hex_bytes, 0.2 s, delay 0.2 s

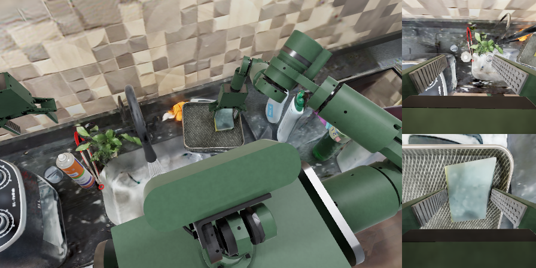R 98 970 641, -11 99 9, 99 11 8, 84. L -433 616 379, -7 98 19, 93 0 36, 85. Base. Camera 1031, 0 87 50, 100 0 0

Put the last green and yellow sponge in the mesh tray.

8147EB7768097FD803000800800800800800800000800800800
